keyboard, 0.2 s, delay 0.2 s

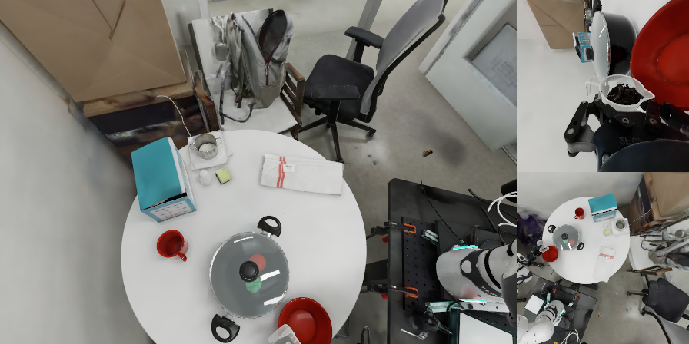R 85 784 -127, -81 31 50, 22 95 -24, 77. Camera 903, 1 89 46, 100 -1 0

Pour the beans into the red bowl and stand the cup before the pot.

> d3 w4 k4 e2 j4 x40
